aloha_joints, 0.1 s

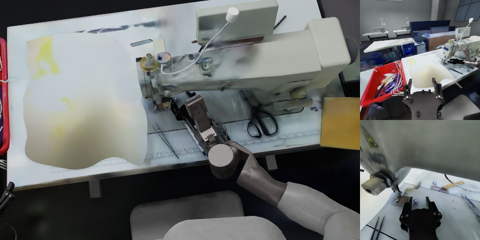R joints 10 25 -53 -97 31 12 -33, 481 -17 23, 88 32 -35, 34 -94 0, 46. L joints 50 16 -70 -123 -39 20 -66, 260 440 240, 89 -36 -27, -37 -93 -1, 70. Camera 110 39 1057, 28 -4 -96, -15 -99 0
[0.881, 0.280, -1.225, -2.146, -0.672, 0.356, -1.149, 1.00, 0.179, 0.444, -0.930, -1.700, 0.540, 0.213, -0.570, 0.65]

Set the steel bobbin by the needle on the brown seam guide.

[0.881, 0.280, -1.225, -2.146, -0.672, 0.356, -1.149, 1.00, 0.188, 0.451, -0.927, -1.703, 0.544, 0.208, -0.549, 0.66]
